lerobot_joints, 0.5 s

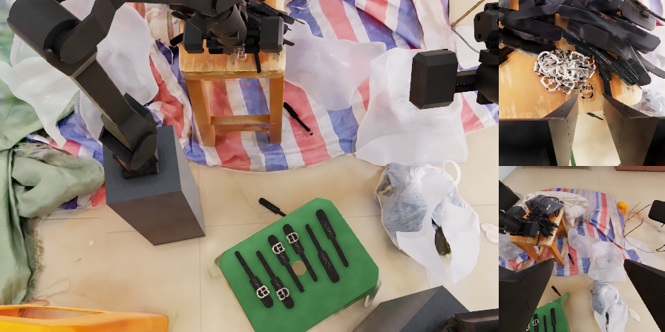R joints -35 70 74 -45 -1 -1, 277 -91 282, 59 48 -65, 63 -78 0, 86. L joints 38 86 45 -30 -4 -36, 298 271 33, 33 1 -95, 43 -89 14, 27. Camera -145 -42 742, 31 21 -93, 53 -85 -2
{"right_j1.pos": -35.2, "right_j2.pos": 70.1, "right_j3.pos": 74.5, "right_j4.pos": -44.6, "right_j5.pos": -0.6, "right_j6.pos": -0.7, "right_grip.pos": 100, "left_j1.pos": 38.1, "left_j2.pos": 85.8, "left_j3.pos": 44.7, "left_j4.pos": -30.2, "left_j5.pos": -3.7, "left_j6.pos": -35.8, "left_grip.pos": 32}

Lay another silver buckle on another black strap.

{"right_j1.pos": -35.2, "right_j2.pos": 70.1, "right_j3.pos": 74.5, "right_j4.pos": -44.6, "right_j5.pos": -0.6, "right_j6.pos": -0.7, "right_grip.pos": 100, "left_j1.pos": 38.4, "left_j2.pos": 89.5, "left_j3.pos": 43.4, "left_j4.pos": -25.1, "left_j5.pos": -3.7, "left_j6.pos": -35.4, "left_grip.pos": 31}
